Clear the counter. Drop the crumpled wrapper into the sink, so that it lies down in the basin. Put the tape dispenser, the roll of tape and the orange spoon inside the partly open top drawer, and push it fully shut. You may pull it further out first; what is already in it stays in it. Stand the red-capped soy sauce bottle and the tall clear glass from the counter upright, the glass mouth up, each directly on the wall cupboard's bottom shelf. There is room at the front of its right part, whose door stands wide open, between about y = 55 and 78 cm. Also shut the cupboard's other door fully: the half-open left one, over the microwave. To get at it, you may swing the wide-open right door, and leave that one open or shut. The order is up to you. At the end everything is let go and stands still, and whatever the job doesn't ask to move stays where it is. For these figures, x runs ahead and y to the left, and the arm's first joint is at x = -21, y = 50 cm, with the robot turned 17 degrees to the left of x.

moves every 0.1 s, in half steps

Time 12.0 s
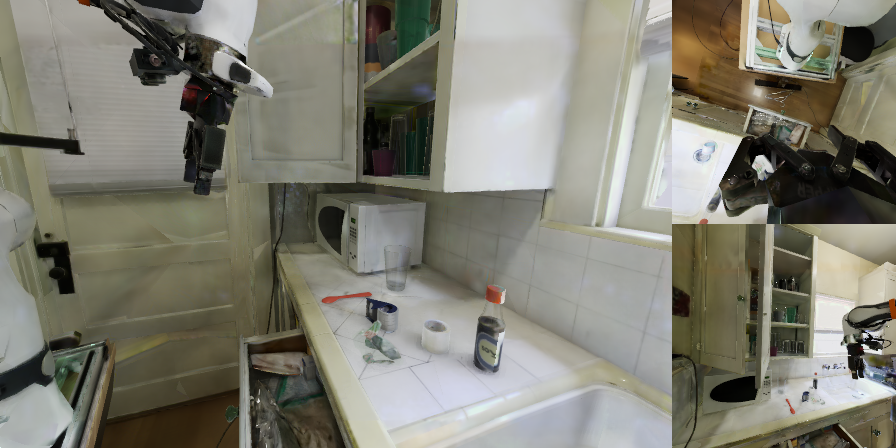C511 R442514365474597501441483579089e352448316

R526516504500500496491
R552532508500502492491
R576546512500502486493
R566542506498502490500
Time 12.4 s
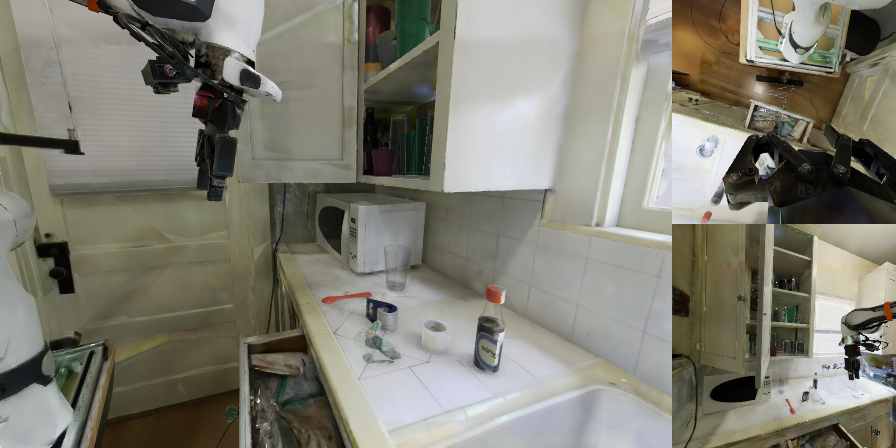C511 R448517367478597502442485580079e354447317

R568546504498502490500
R576548504498500486500
R586552504498500484500
R568542500498500488500
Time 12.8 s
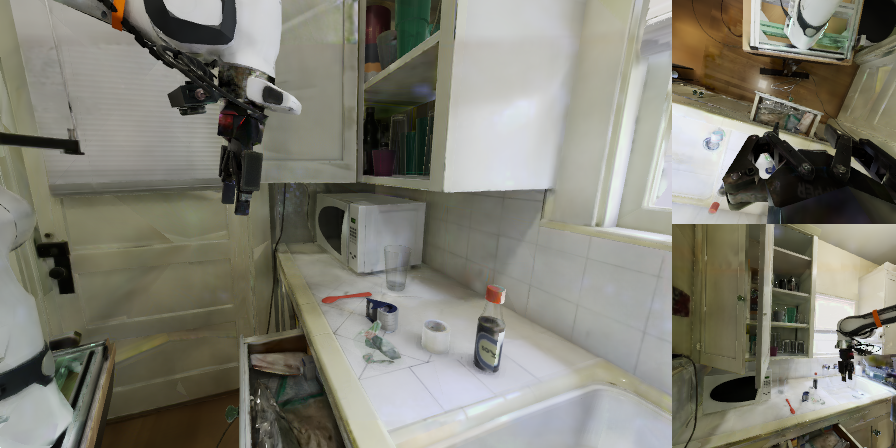C511 R458523369483599502442489581079e360445321

R568544500498500488500
R576546502498500486500
R586550502500500484500
R568540500500498488500
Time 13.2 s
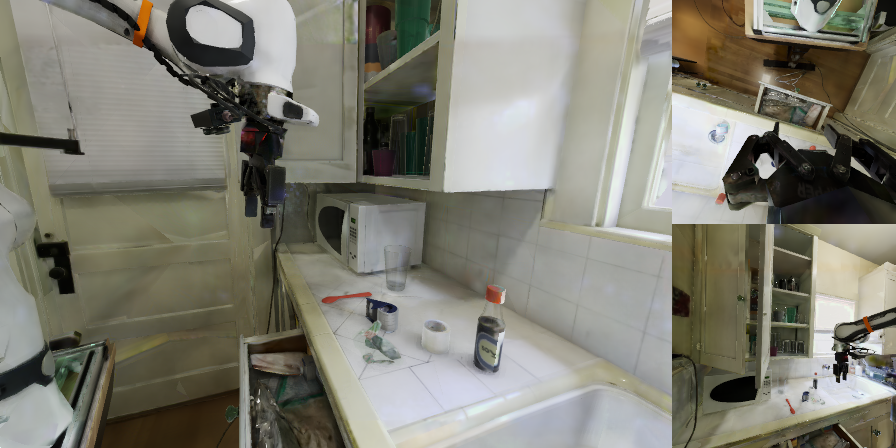C511 R468530371489599502443492582079e365443324

R570544498498498488500
R576544500498500486500
R586548502500500484500
R570538500500500488500
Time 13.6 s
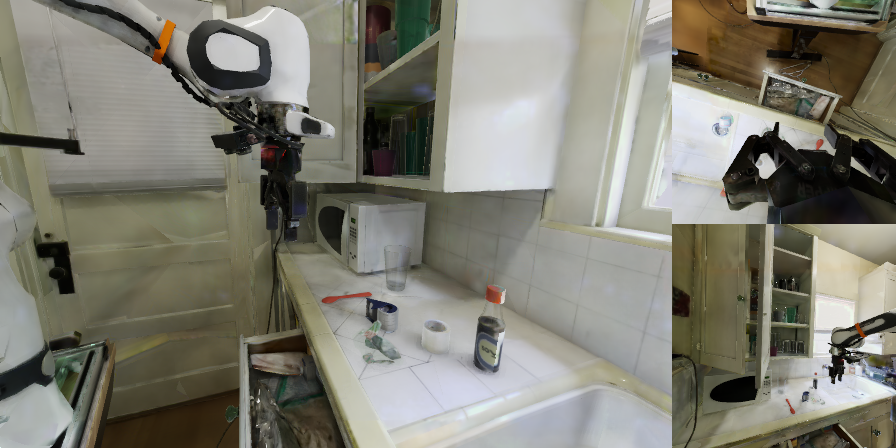C511 R477535373494600503443494582079e371442327

R572540498500498488500
R580542500500498488500
R590544504500500486500
R574536502500500488500
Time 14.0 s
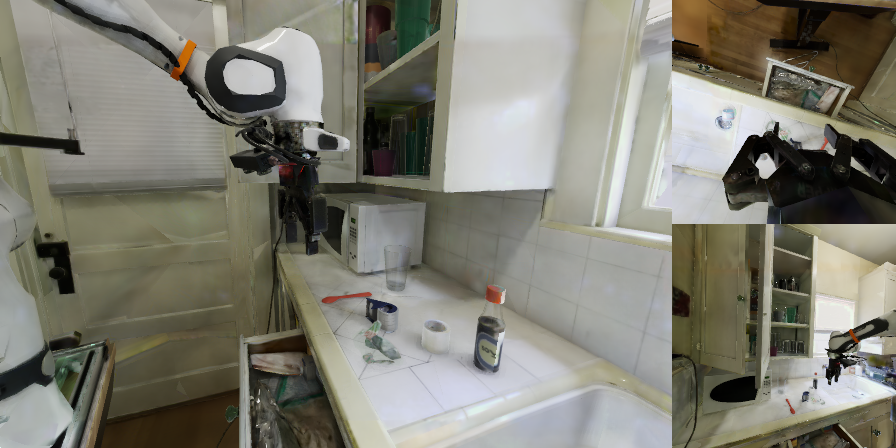C511 R486541374500600504444497583079e377441331

R578538504500500488500
R584538506502500488500
R594542508504500486500
R576534506504498490500
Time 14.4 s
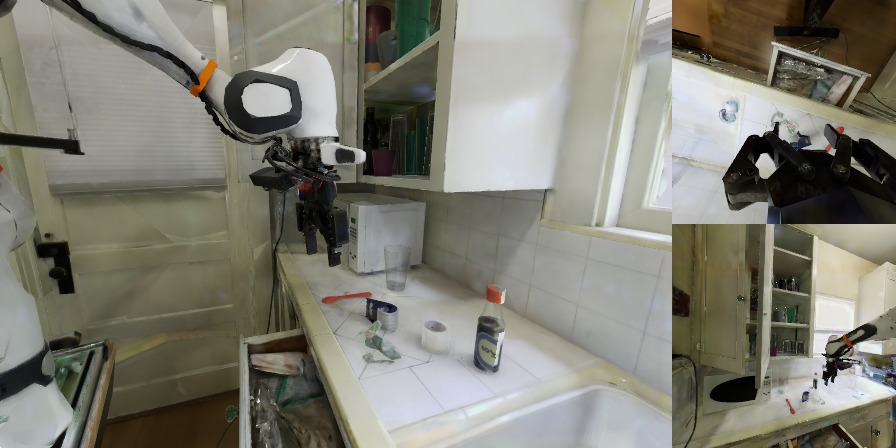C511 R496547375507600504445500583079e385441335

R578538510504500492500
R582540512506500490500
R592544514506500488500
R576538510506500490500
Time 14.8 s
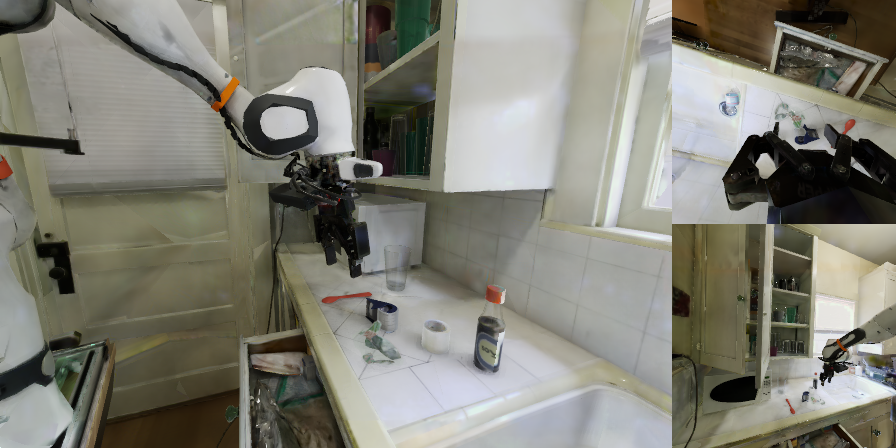C511 R507554376512599506446502584079e394443341

R578540510506500490500
R584542512506500490500
R594546512508500488500
R576536508506500490500
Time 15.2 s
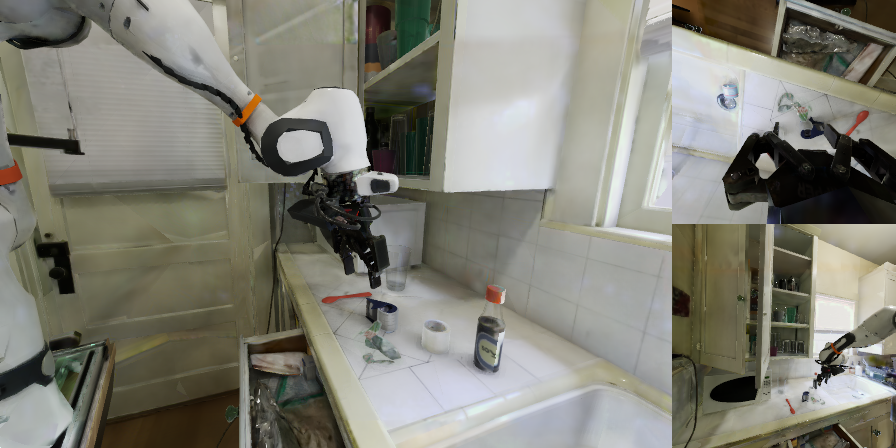C511 R516559378517598509446501584079e401445345

R580540506506500490500
R586542506506500488500
R596546508508500488500
R578538506506500490500
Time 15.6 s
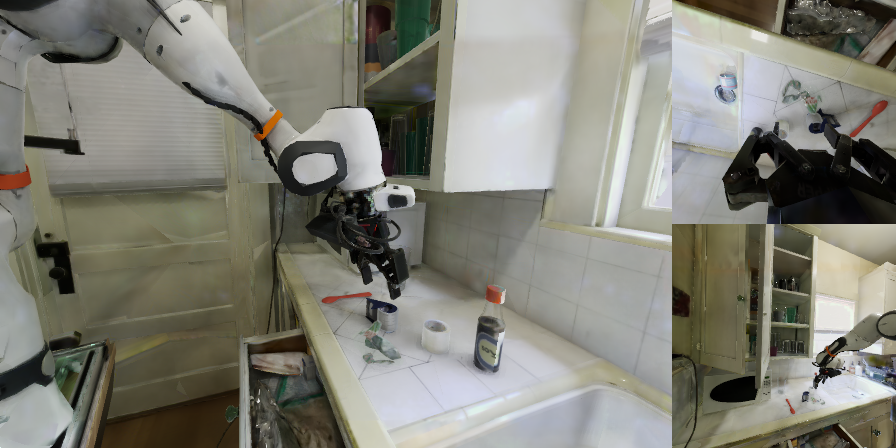C511 R527566380522597512448501585079e410449350

R582542508506500490500
R586544512508500488500
R590546514510500488500
R578540510508498490500
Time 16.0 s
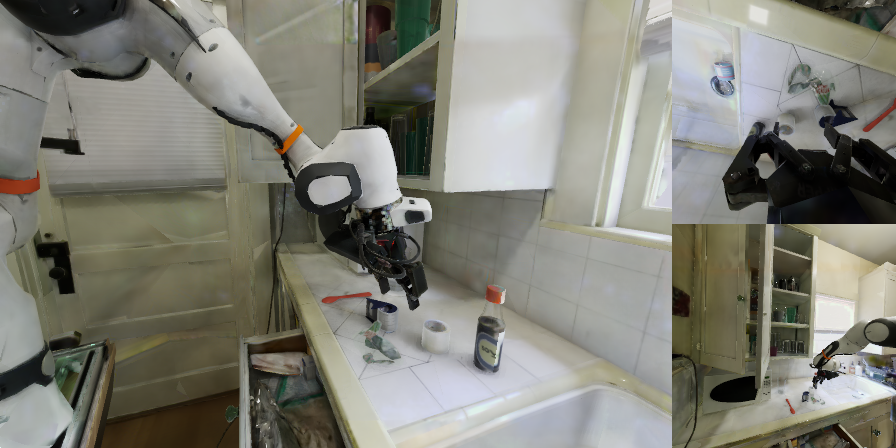C511 R537572381527595515449501586079e418454354

R572538510506498490500
R566532510506498492500
R560526510506500492500
R554522508506500492500
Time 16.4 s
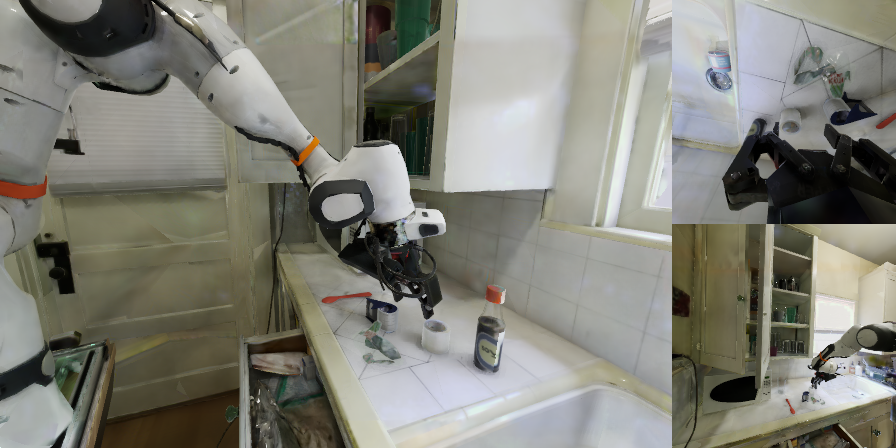C511 R543576382529594516449501586079e424458356

R548520506506500492500
R540516504506498494500
R536514504504498494500
R534512504504498494500
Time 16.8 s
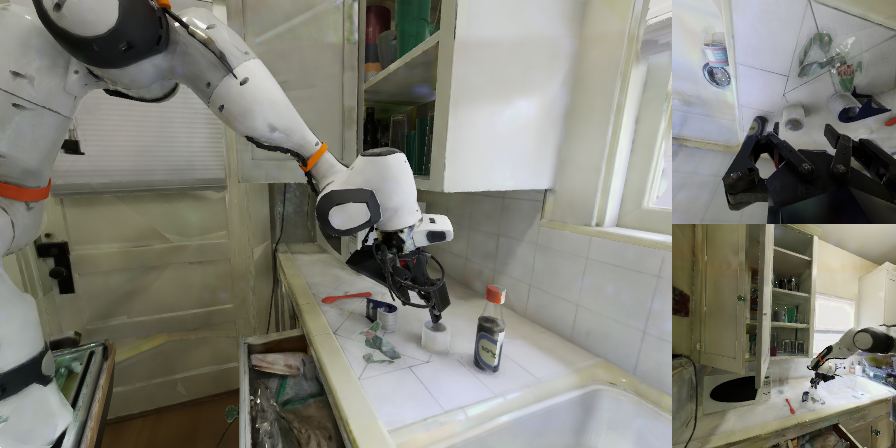C511 R548579383531593518449501586079e428461356

R532512504504498494500
R532512504504498494500
R526510502
R522508500
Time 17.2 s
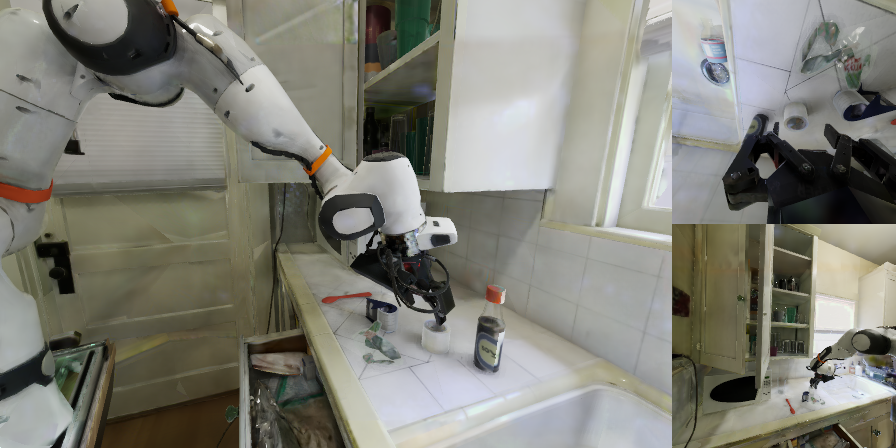C511 R551580384533593518449501586079e430463357

R516504500
R514502500
R512502500
R512502500
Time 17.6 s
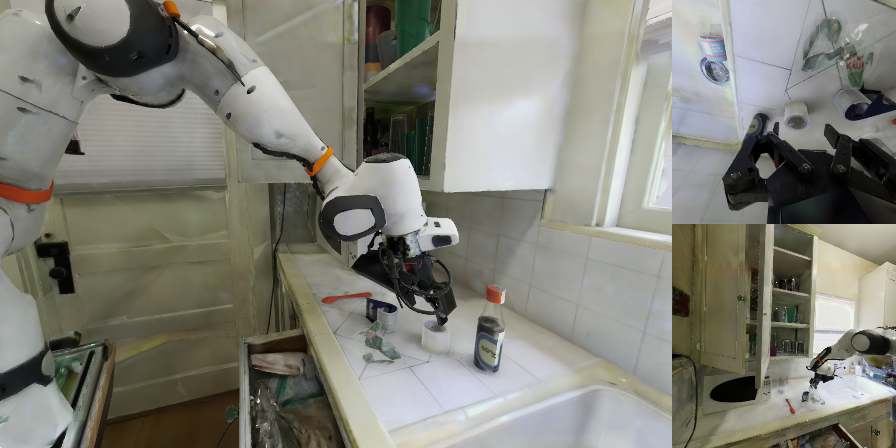C511 R551580384533592519449501586079e430464357

R510502500
R508502500
R504502500
hold
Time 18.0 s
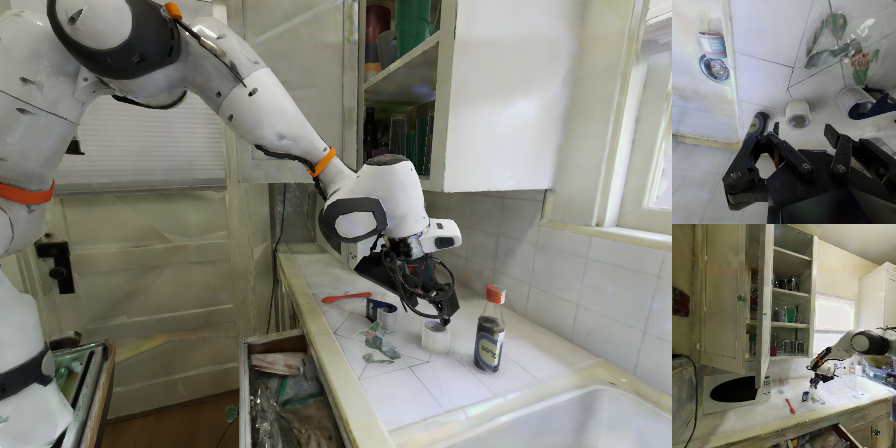C511 R553580384534592520449500586079e431465356

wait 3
R510526506
R522552512
R524558514
R530566514
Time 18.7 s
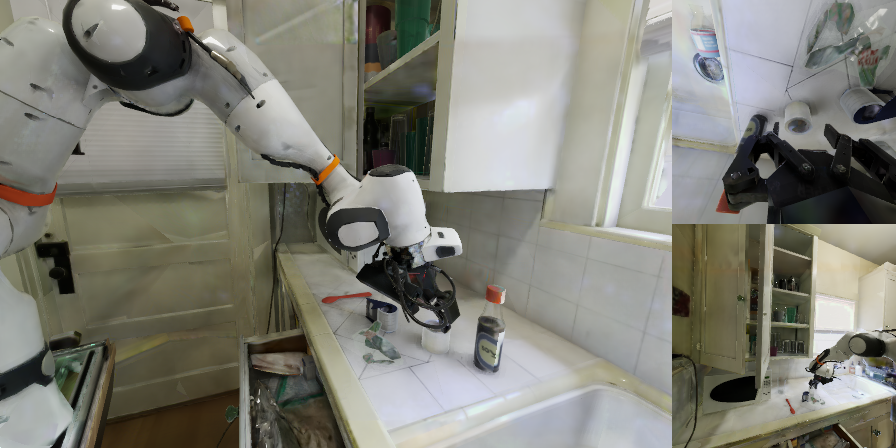C511 R554586385534592520449500586079e434468357

R534566514
R532556512
R530546510
R522528508500500500460
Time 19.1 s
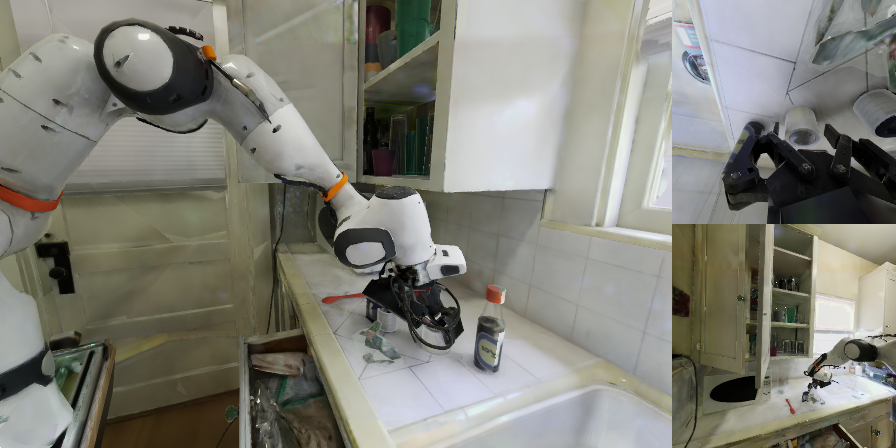C511 R558595387533592520449500586078e439474359

R514514506500500500460
R508502504500500500460
R504498502500500500460
R502498502500500500460
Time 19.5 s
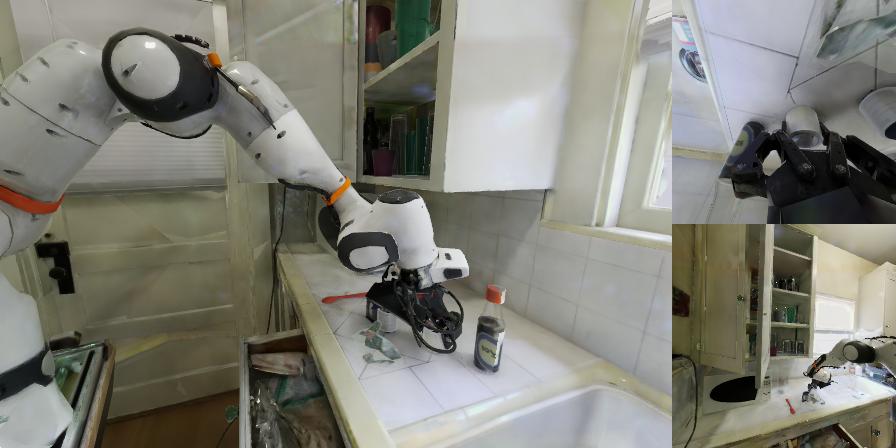C511 R559596387534592520449501586057e440476359

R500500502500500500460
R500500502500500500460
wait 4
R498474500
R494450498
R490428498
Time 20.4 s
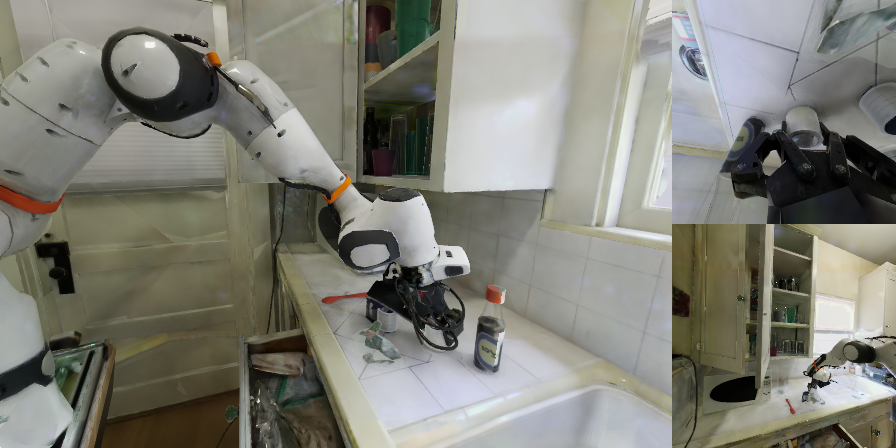C511 R560593388535591520449501586055e440475359

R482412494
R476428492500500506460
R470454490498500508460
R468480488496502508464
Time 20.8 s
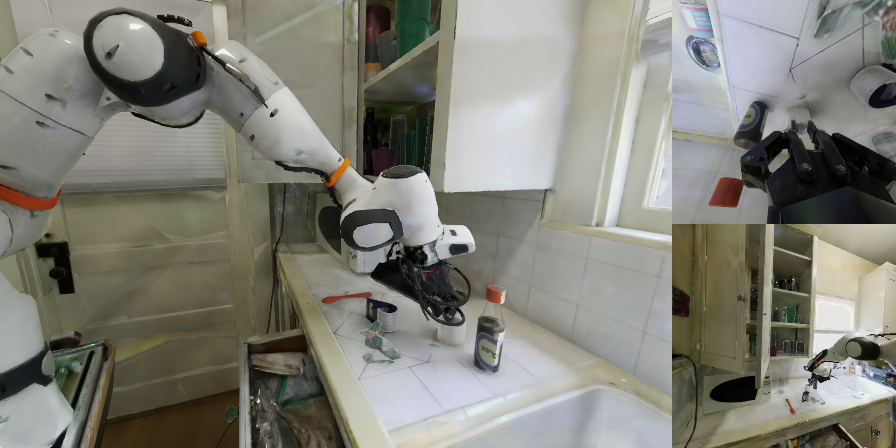C511 R562583388536591522448500585021e437471358

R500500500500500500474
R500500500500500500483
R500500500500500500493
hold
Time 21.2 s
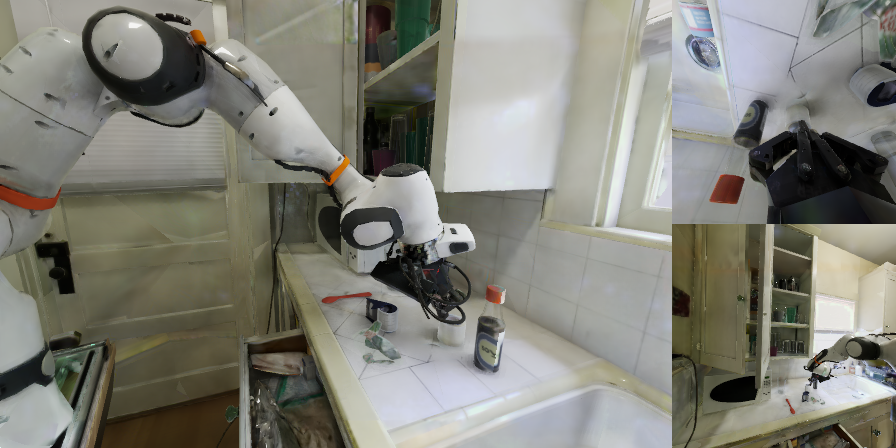C511 R562583389536590522448500585000e437471358

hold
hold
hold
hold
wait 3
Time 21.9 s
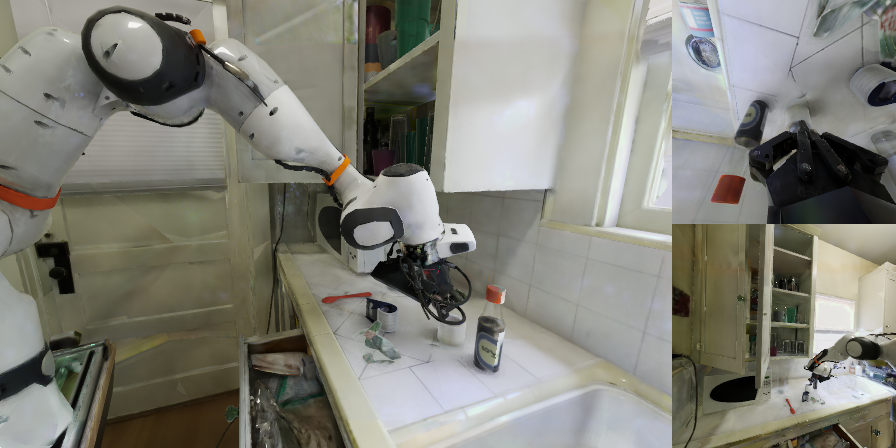C511 R562583389536590522448500585000e437471358

R498498502500514496540
R496494506500528492540
R492494510502540490540
R484494512502544488540
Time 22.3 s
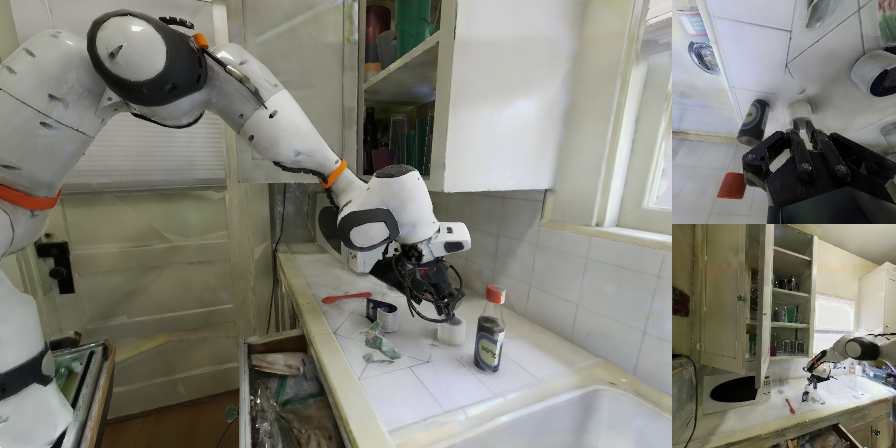C511 R563582389541589520457500590020e437471359

R482492510502546486540
R482490506504548486540
R484492498502536490540
R486494494500522494532
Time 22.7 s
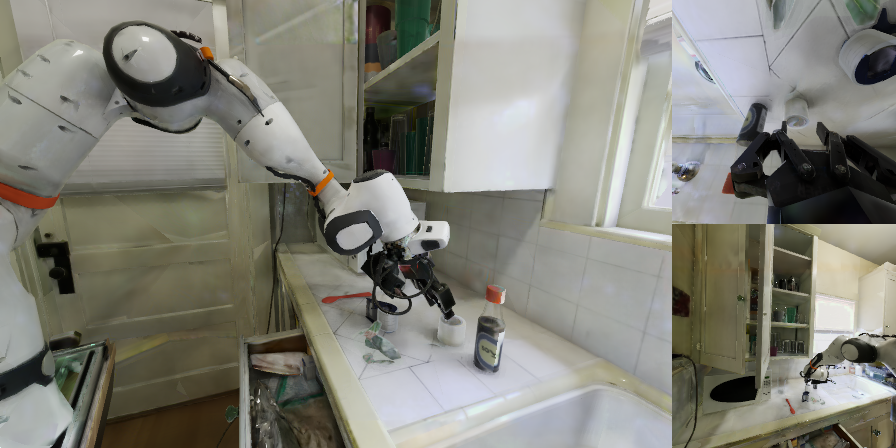C511 R562581393551585512477500597061e433471368

R490494488500512498523
R492494484500508498513
R492494484498506498500
R492494488
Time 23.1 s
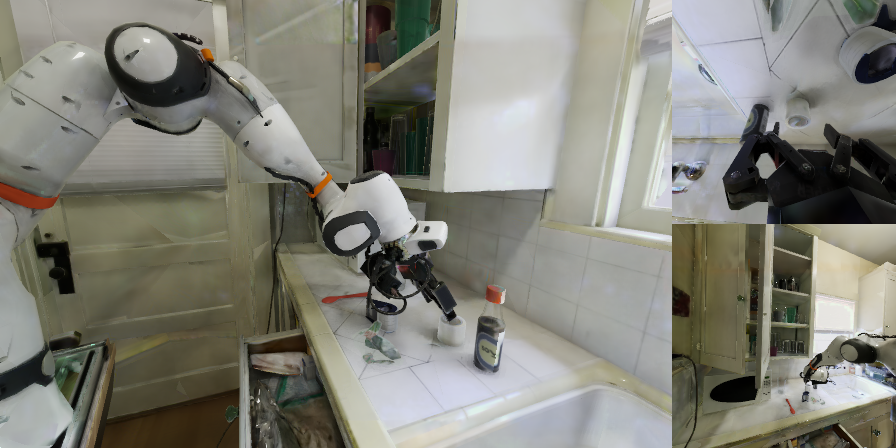C511 R562581391552585510480500598079e432471369

R490496492
R490496500
R492494502
R494494500
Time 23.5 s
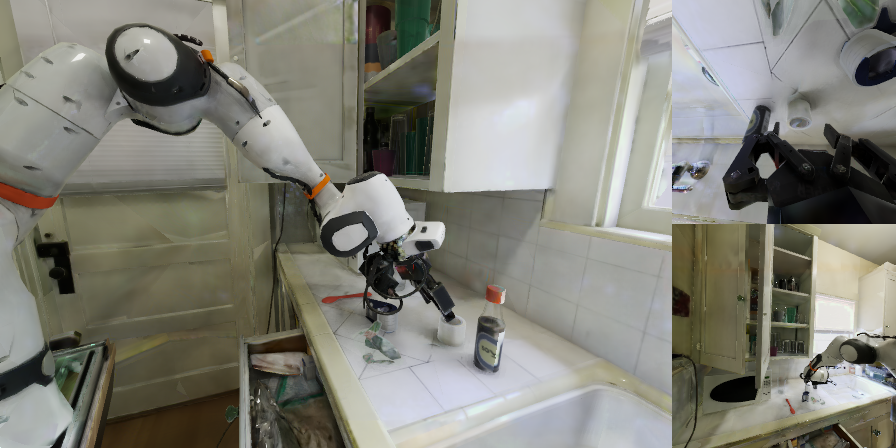C511 R561581391553585509481501598079e431471370

R496494498
R496494498
R498496498
hold
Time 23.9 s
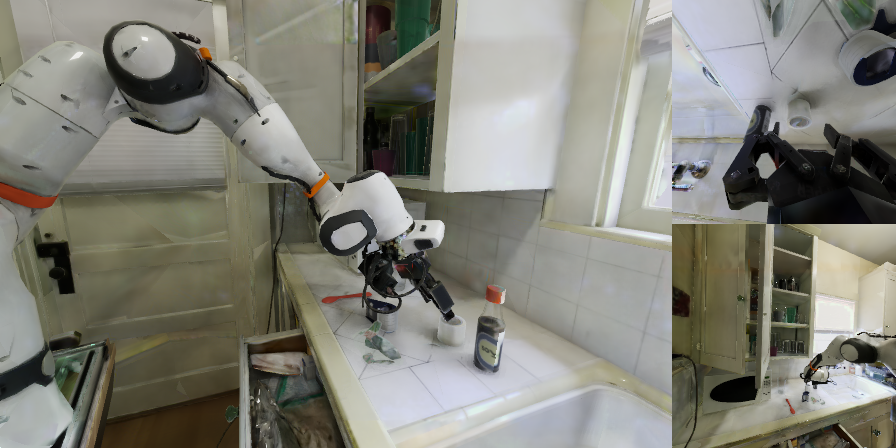C511 R561581391553585509482501598079e431471370

hold
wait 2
R516526506
R534550512502498502500
R544562514
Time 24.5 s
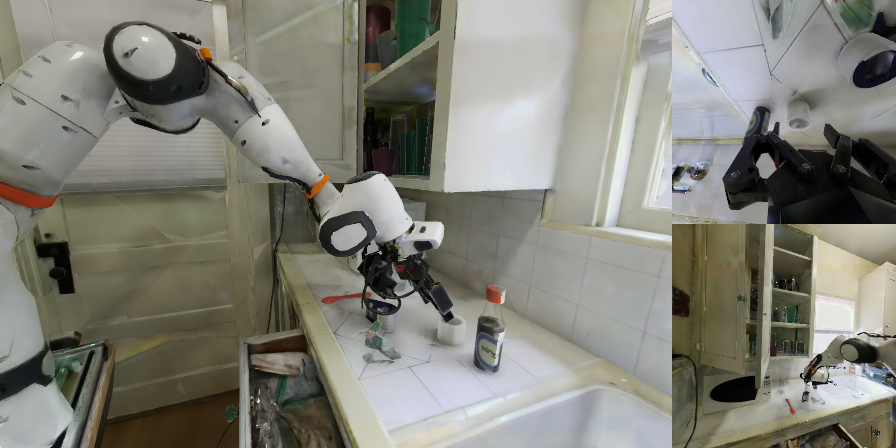C511 R561582391552585509481500598079e432472370

R556574514
R564578514
R562570514
R558560516
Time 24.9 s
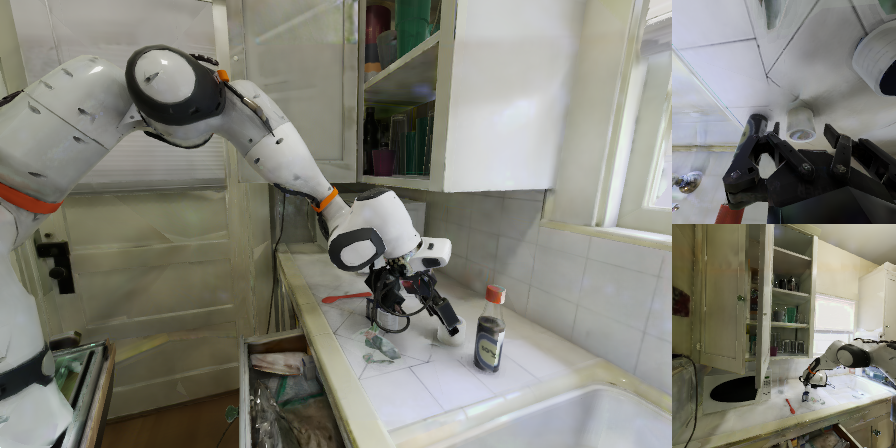C511 R565591392551586509481500598079e437478370

R548542514500498498460
R540528512502498498460
R532518512502500498460
R526514510502500500460
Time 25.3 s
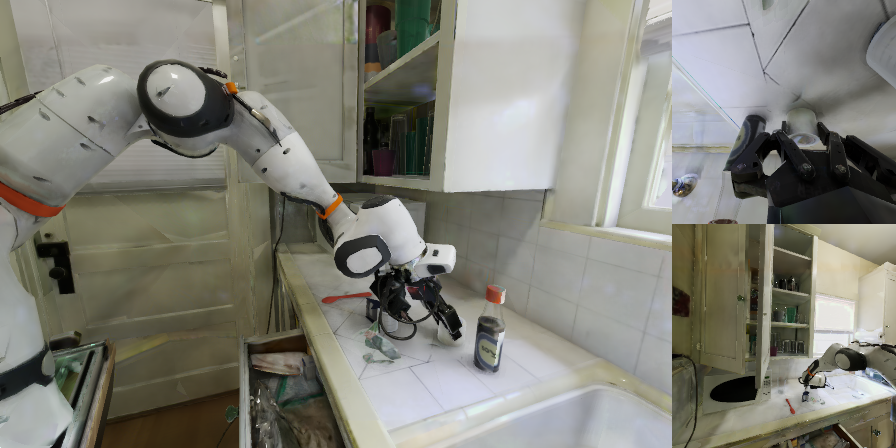C511 R568594392551585509481501598056e439482371

R522514508502500500460
R520516508502500500460
R518514506502500500460
R514514506502500502460
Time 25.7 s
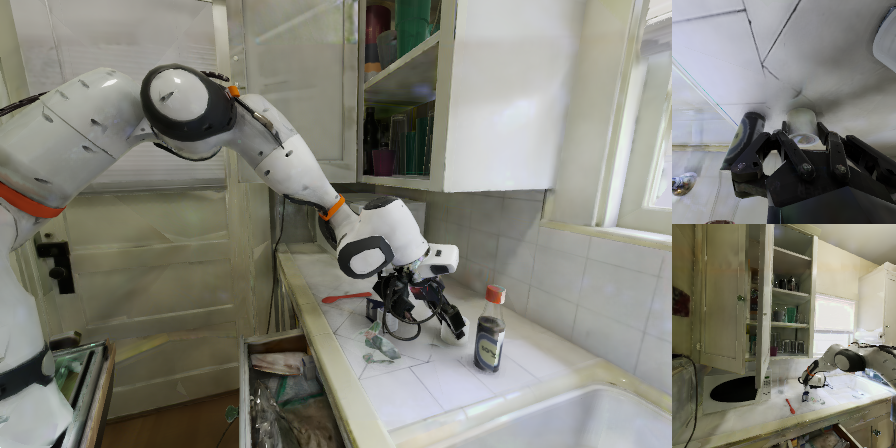C511 R570594393552585509481501598056e440483371

R506514504
R500514504
R494514502
R492514502
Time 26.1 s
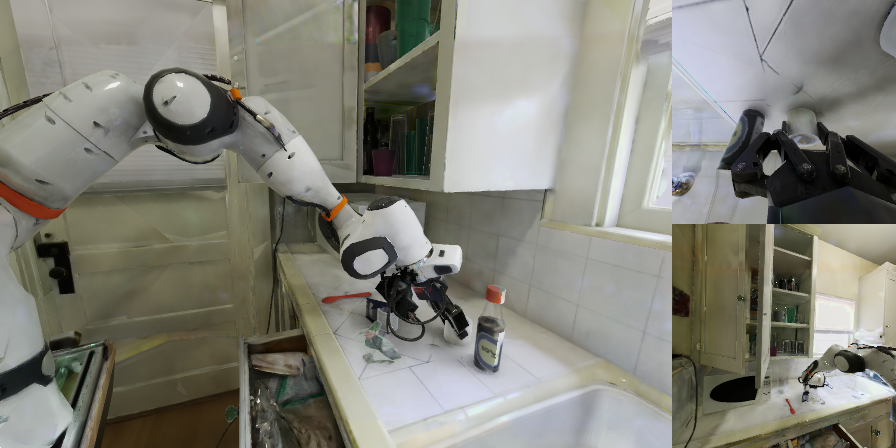C511 R572594393553584510481501598056e441484371

R490490500
R486464500
R484440500
R482416498
R482420498
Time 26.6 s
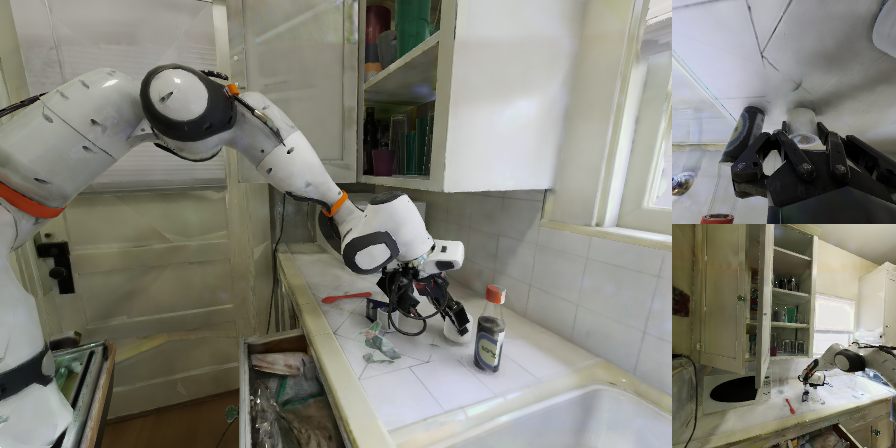C511 R572590393551585510481500598056e440483371

R482432498
R478454496
R476468492
R476474490
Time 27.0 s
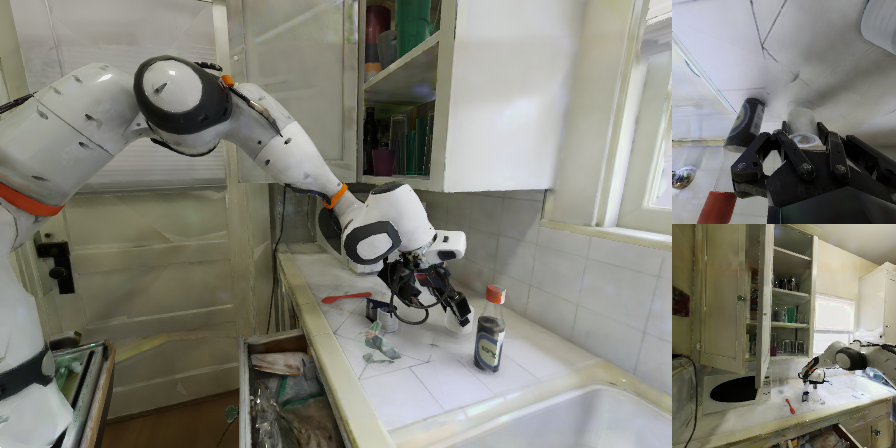C511 R572586394551585511480499598056e439481370

R478474492
R478474492
R480482494
R484492494
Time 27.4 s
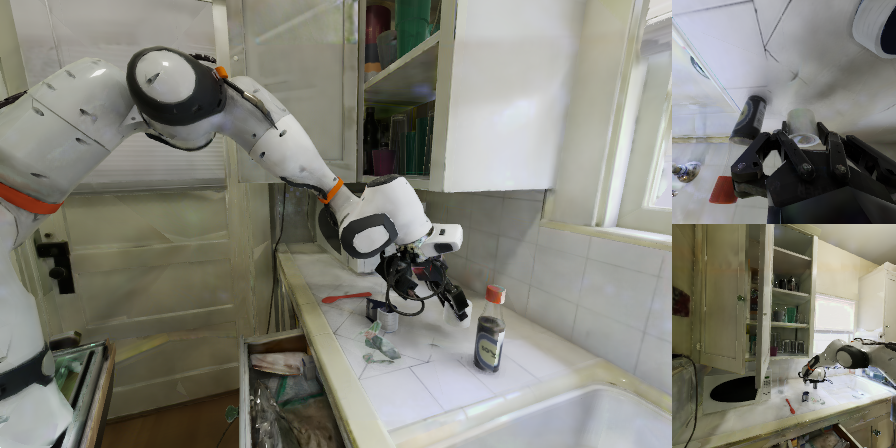C511 R571583394552585510481500598056e437478371

R490500494
R496506496
R502506498
R506504500
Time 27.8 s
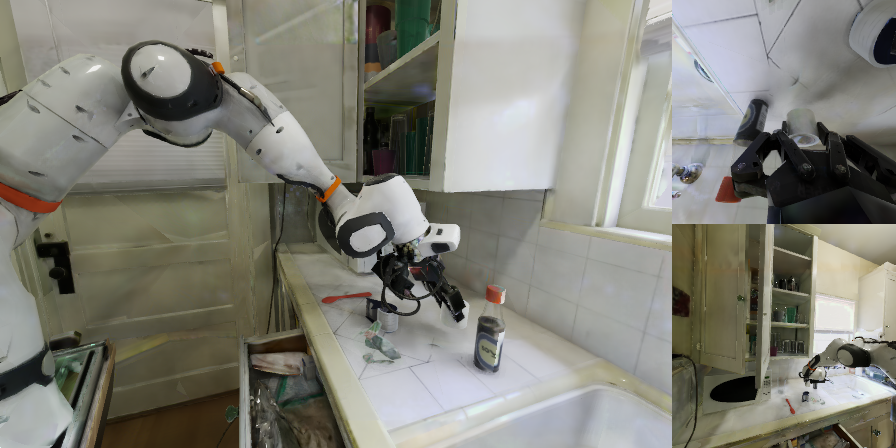C511 R568583393551586510481500598056e436476370

R508502502
R508500502
R508500502
R508500502
R508500502
R508500502
R508500502
R478494500
R448486498
R420480496
R422478494
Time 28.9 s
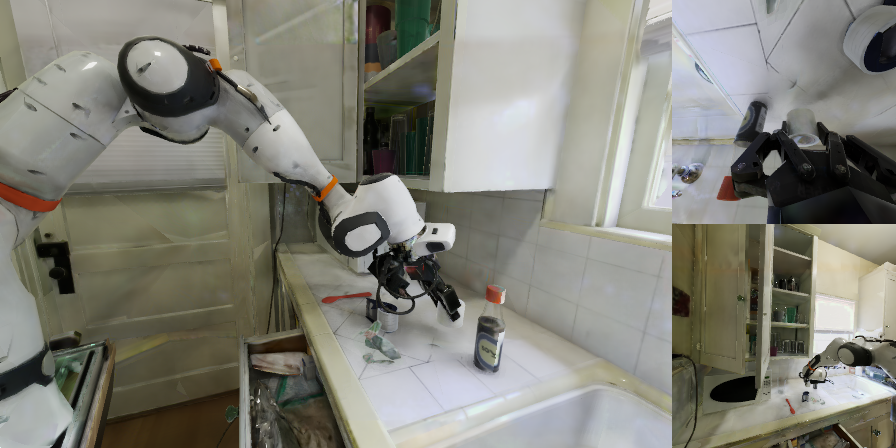C511 R566583393551586510481500598056e435475370

R406472492
R396470488
R384470486
R402474486
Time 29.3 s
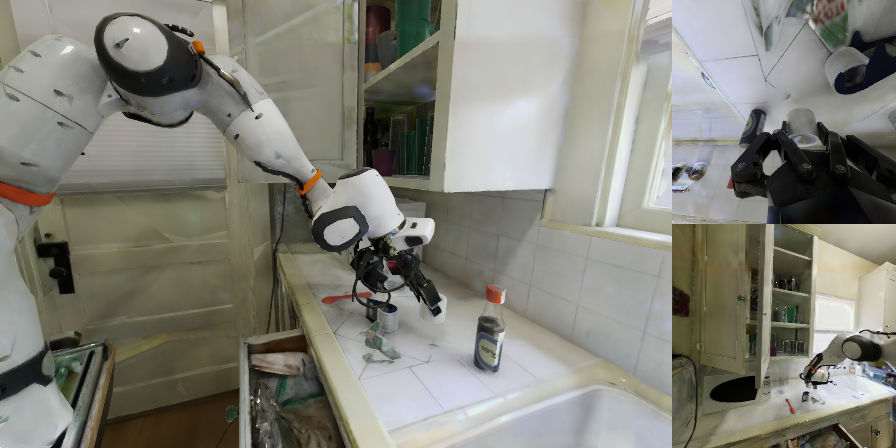C511 R555580393551586510480500598056e427467370

R396476488498502500490
R394476488496502502490
R384478490
R404480494
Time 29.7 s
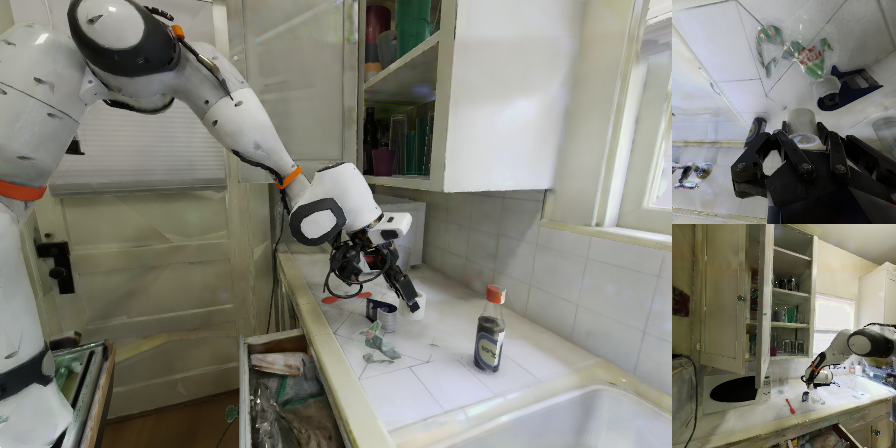C511 R544578393550587508481502598056e420462370

R400482496498502500490
R398484494496502502490
R388484496496502502490
R408488498
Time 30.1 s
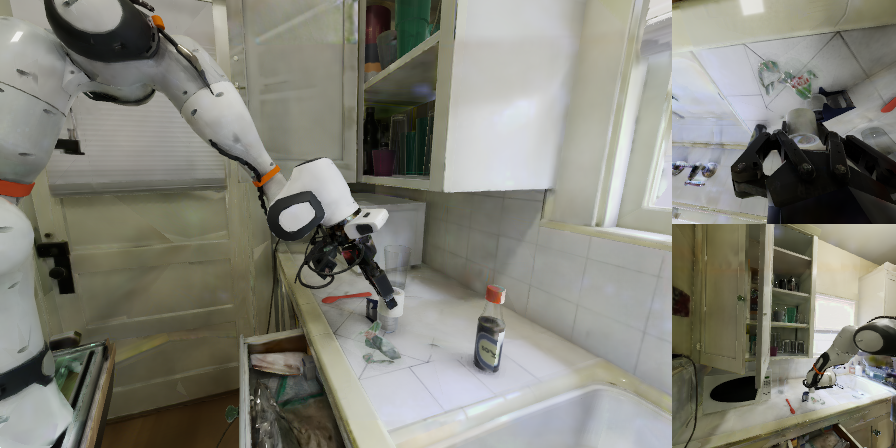C511 R531577394548588504481506598056e410456372

R404490502500502504490
R402490500498502504490
R392490500496502504490
R408492504
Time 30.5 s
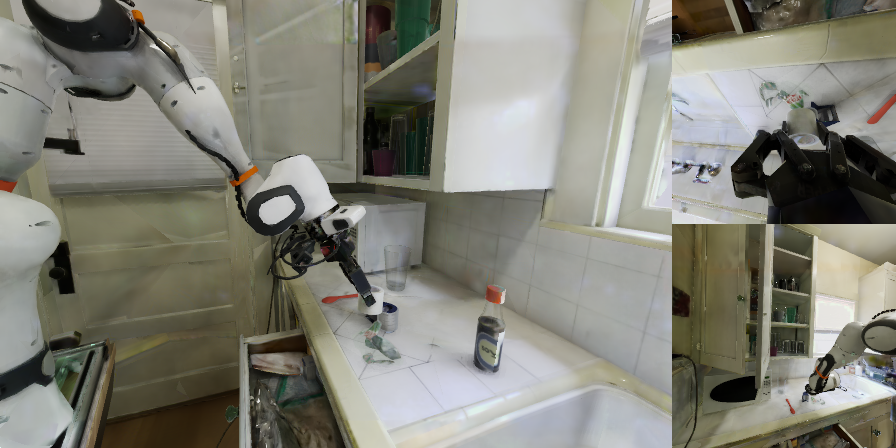C511 R519576394548588500483510598056e400453373

R404498508500502508490
R402498506500502508490
R394496504500502510490
R414498506502500508490
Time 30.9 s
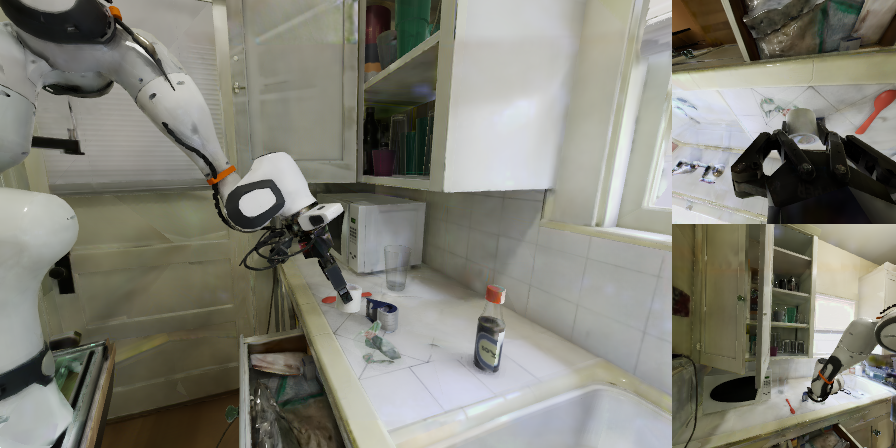C511 R507575395546589496484513598056e390451374

R410502510502500508490
R408502508500502510490
R400502508498502510490
R424500508500502506490
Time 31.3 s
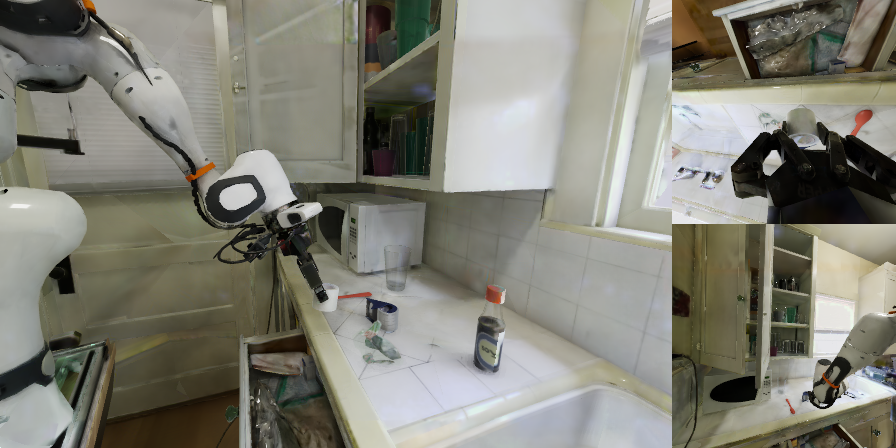C511 R493576397542591495483514598056e380449373

R426508510498502504490
R426516506498502504490
R416522508496504504490
R438514506
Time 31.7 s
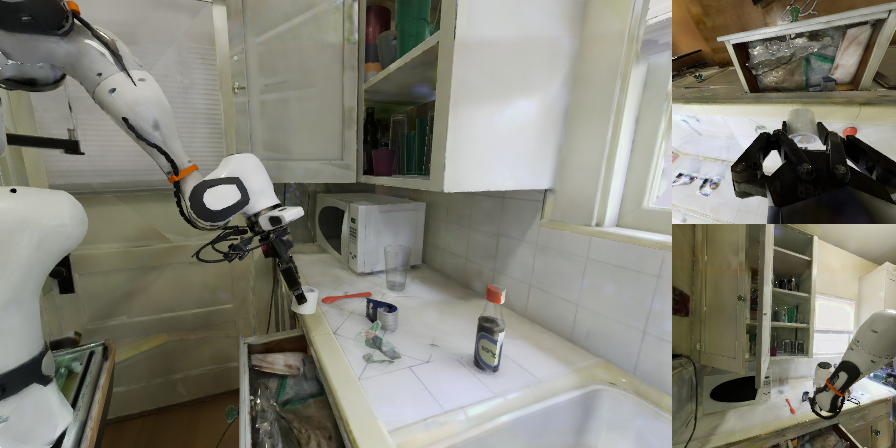C511 R481579399538592492482515597056e373449372

R450530506500504502490
R460548508
R460568510502504502490
R476552510
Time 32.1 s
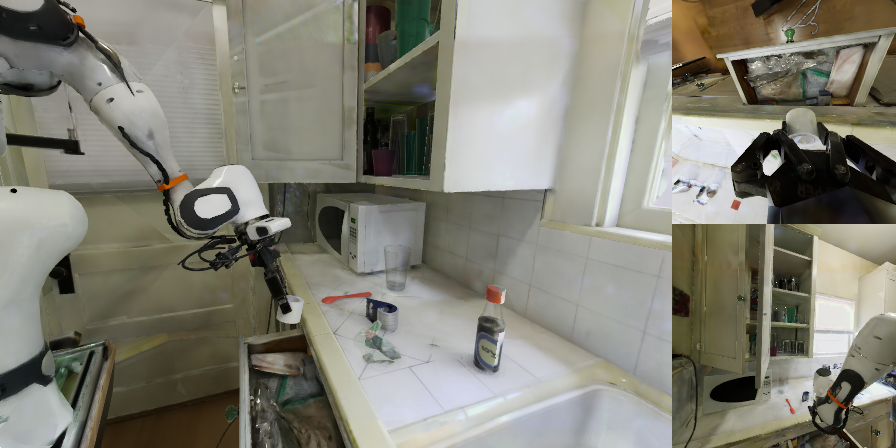C511 R473586400536593489482518597056e371451375

R492558510508502498490
R504566512510502498490
R506582514512502500490
R508562512510502500490
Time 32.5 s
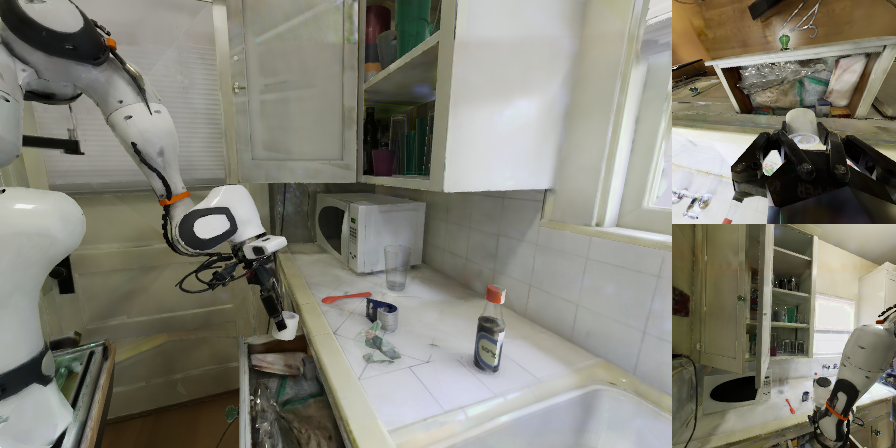C511 R471596400535593490482517597056e377453380

R512560518512502498490
R514564524512502498490
R512580524512502498490
R514562514508504498490
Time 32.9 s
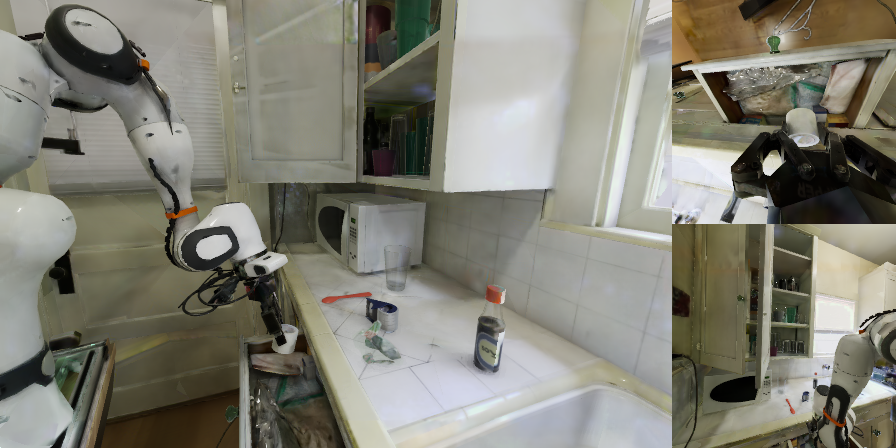C511 R469607403534594494481513597056e388457385

R520568512508504498490
R520574514508504498490
R520586516510502498490
R520568510508502498490
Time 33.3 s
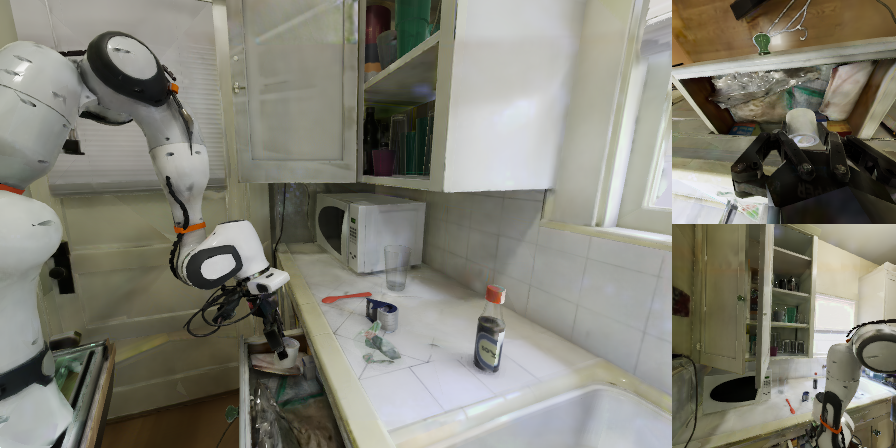C511 R470619404532595496482510598056e399465390

R524574508508502500490
R526572510510500502490
R526572512512500502490
R526560508510500502490
